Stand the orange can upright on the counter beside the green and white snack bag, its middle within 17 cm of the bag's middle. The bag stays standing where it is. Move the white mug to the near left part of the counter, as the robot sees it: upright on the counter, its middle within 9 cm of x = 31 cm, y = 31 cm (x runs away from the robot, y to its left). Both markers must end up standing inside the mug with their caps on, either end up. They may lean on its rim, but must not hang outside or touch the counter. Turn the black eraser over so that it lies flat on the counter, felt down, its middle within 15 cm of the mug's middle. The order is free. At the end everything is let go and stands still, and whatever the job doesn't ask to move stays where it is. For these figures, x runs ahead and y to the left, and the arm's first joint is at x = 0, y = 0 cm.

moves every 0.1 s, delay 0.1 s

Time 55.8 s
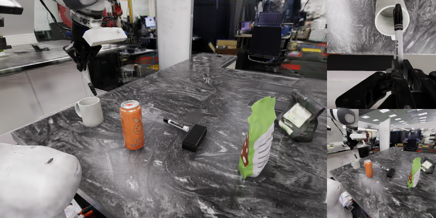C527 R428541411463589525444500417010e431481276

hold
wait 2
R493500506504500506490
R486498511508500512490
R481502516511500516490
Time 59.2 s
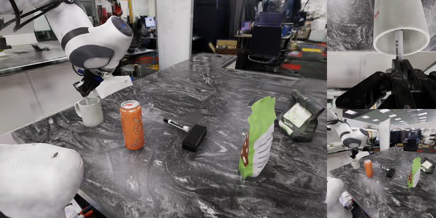C527 R424567415442572539444500417010e438480279

R500499500500500500521
R500499500500500500521
R500499500500500500521
R500499500500500500512
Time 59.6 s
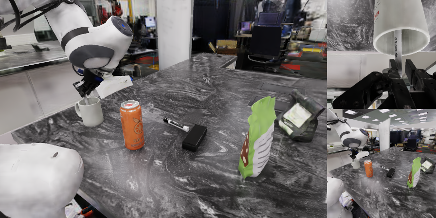C527 R424567415442572539444500417028e438480279

hold
hold
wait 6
R504485498
R507472496
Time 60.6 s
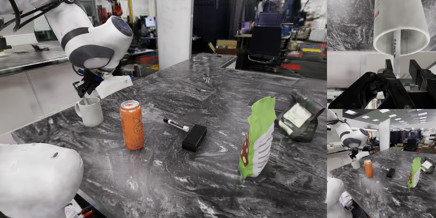C527 R424567415442572539444500417031e438480279

R517464494497501496500
R526462490493501493500
R538471488488502488500
R545481488485503484500
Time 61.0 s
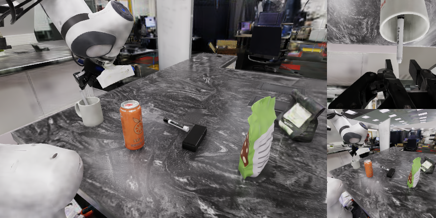C527 R431555414448576538444503417031e436481276

R549494489483504481500
R550503491482504480500
R550512492481504480500
R551517494480505480500
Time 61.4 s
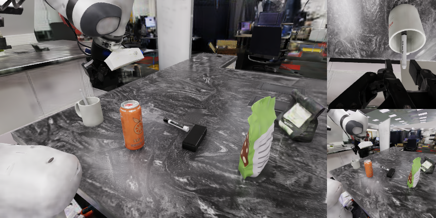C527 R443553411462587531443504418031e434480277

R551521495480505481505
R550523495480505481505
R550524495480505481507
R550524494480505481500
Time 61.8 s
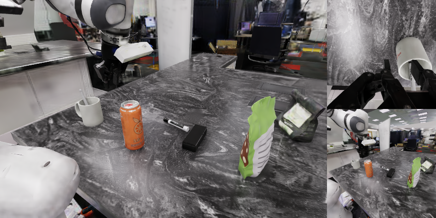C527 R456559410480596519441504419037e433478284

R550524494481505482500
R550523494481505482500
R551523493481505482500
R551522493481506481500
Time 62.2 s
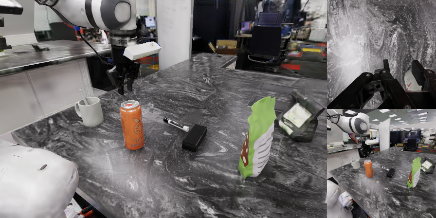C527 R470565409498600505440503420039e433477293

R550522494481506481500
R550521494482506482500
R550521494482506482500
R551521494482506482500
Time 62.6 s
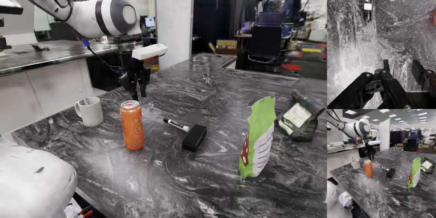C527 R483572407515598491438502422039e435476303

R550520494482506482500
R545518496483506483500
R537514497486505486500
R532512498488505488500
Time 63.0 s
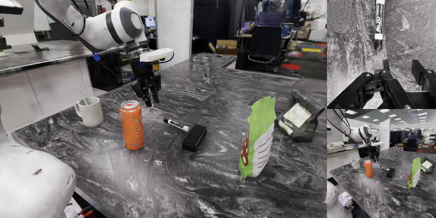C527 R495577406529593477436501423039e438477312

R528509497490505490500
R526507496491505491500
R523505496492504491500
R520504496492504492500
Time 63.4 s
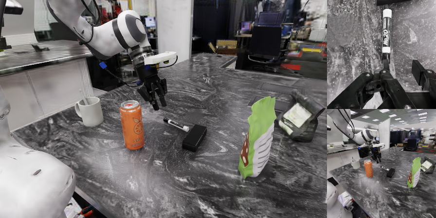C527 R501580405535589470435500424039e440478318

R517504497493504493500
R514503497494504494500
R514503497494504494500
R515503497494503494500
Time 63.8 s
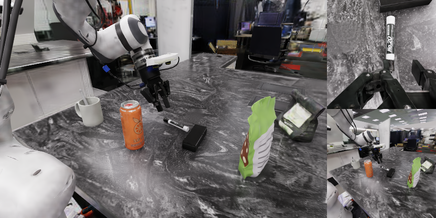C527 R504581405538586466434500424039e442479322

R515503497495503494500
R512502497495503494500
R510501497496503495500
R508500497497503496500
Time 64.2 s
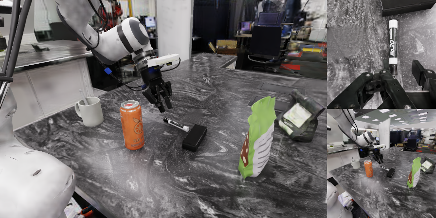C527 R506582405540585465434500424039e442479323

R507499497497503496500
R507499496497503496500
R507499496497503496500
R505500498498503497500
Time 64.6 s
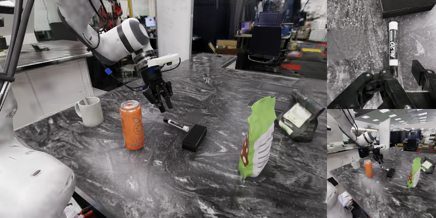C527 R506582405541583463434500425039e442480324

R504501499
R502501500
hold
hold
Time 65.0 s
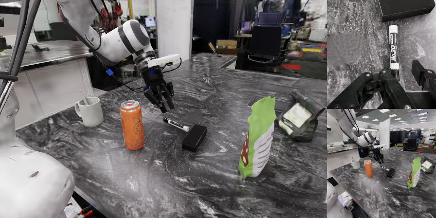C527 R508582404542582461432500427039e443480325

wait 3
R499511499
R499519499500499501500
R499524499
R499527500
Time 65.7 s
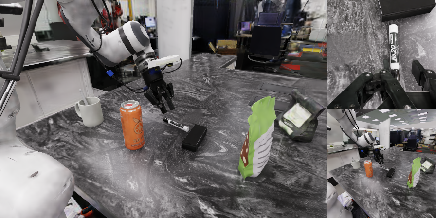C527 R507584404541582460432499427039e444480326

R500526502
R500524502
R500520502502498500500
R500518501503498500500
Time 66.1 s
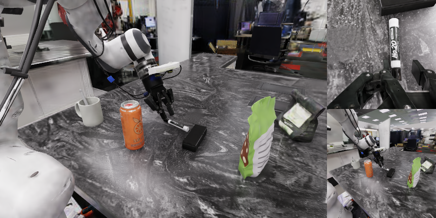C527 R507590404541582459432498427039e445481329

R500516501503498500500
R500513501503498500500
R500513500
R500513500
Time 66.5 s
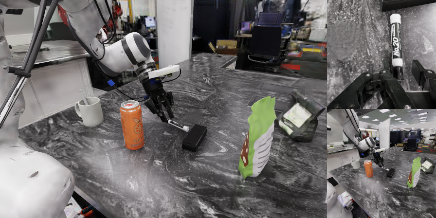C527 R507593404542582460432498426039e445482330

R500512500
R500510501
R500508501
R500507501
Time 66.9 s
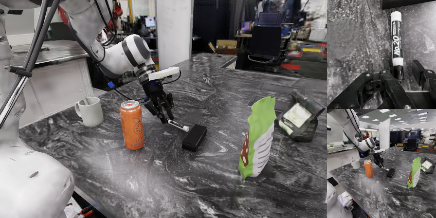C527 R507594404542582460433498426039e445482330

R500506501
R500506501503499500460
R500505500502499500460
R500503499501500500463
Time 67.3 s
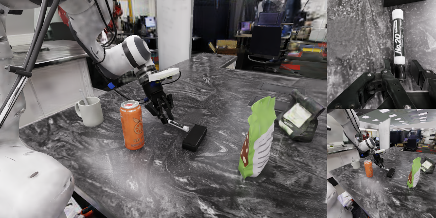C527 R507596405542582462433500426021e445482330

R500500498501500500473
R500499498500500500482
R500499498500500500483
R500499498500500500483
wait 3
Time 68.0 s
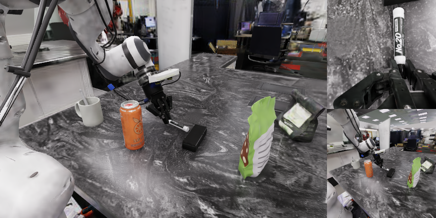C527 R507596404542582462433500426016e445482330

hold
hold
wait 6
R492488502502498503490
R485476503504497505490
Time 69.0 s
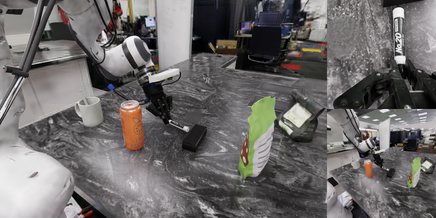C527 R507596404542582462433500426016e445481328

R474468503506494508490
R463465502508492511490
R456465500508490513490
R453468499509490514490
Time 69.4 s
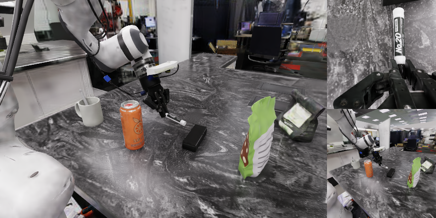C527 R500585406537589472437501422016e441479320

R452470499509489515490
R453472500509489515490
R453472501508489516490
R454473501508489516490
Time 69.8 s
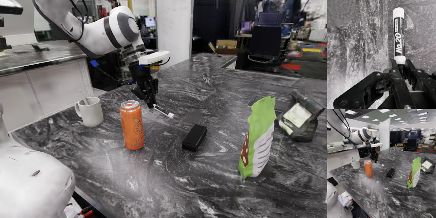C527 R489577407528594482443501418016e436477310

R454473501508488516490
R454472500507488516490
R454472500507488516490
R454471499506489517490
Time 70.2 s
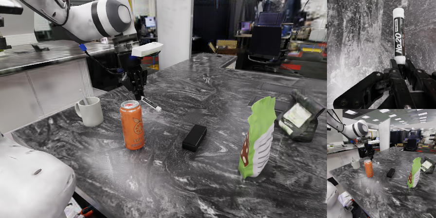C527 R477568409517598494451503413016e433476301

R453471498505489517490
R453470498504489517490
R453470499504488518490
R453469500504488518490
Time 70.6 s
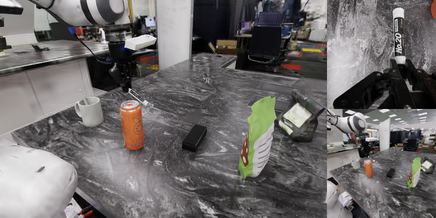C527 R465560409503600502458503409016e431477294

R454467501504488518490
R454466502503488518490
R454465503503487518490
R453465503503487518490
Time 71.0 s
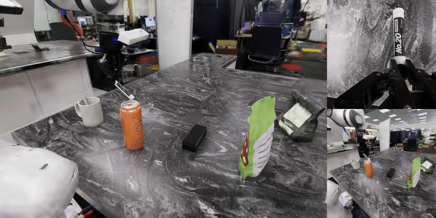C527 R453552409488599507466502406016e431477289

R453466504503487519490
R452466504503487519490
R458472503502488517490
R465477503501489514490
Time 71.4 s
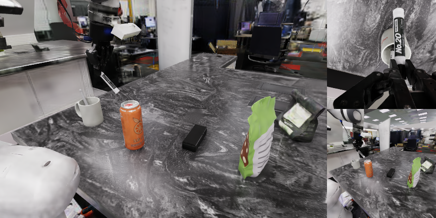C527 R442544410472595509474502403016e433478288

R471482502500490512490
R476486502500492510490
R480488502500493509490
R482489503499493508490
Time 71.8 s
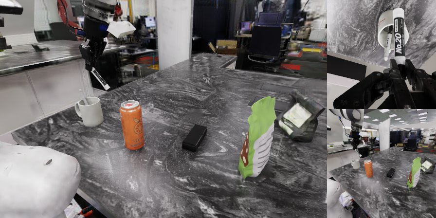C527 R436541411464593510479502402016e433478287

R484490502499493507490
R484492503499493507490
R484494503499493507490
R484496503499494507490
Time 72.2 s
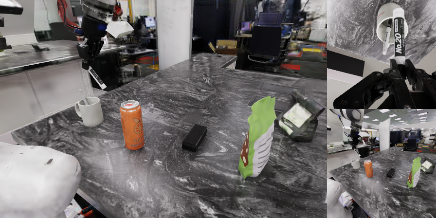C527 R433540410461592509481502402016e434478288

R487497503499494506490
R489497503499495505490
R491497503499495505490
R491496502499496504490
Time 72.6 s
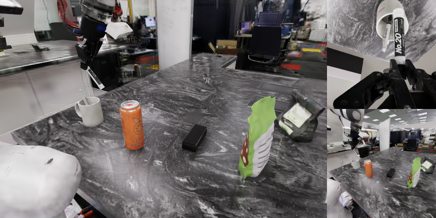C527 R432540411460591509482502402016e434478288

R491496502499496504490
R491496502499496504490
R493496502499496504490
R496497503499497502490
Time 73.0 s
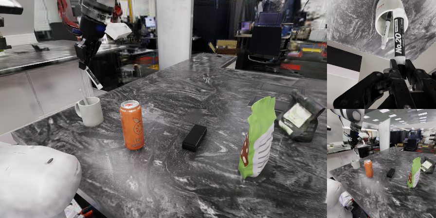C527 R430539410457590507485501401016e434477289

R499498503
R500498502
hold
hold
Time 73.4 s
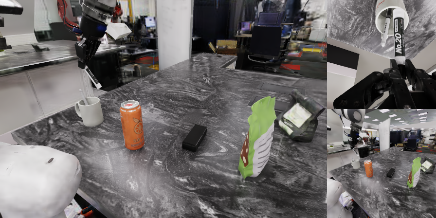C527 R430539411456590506486500401016e435477290

hold
hold
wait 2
R498499502501501508490
R497498506502501516490
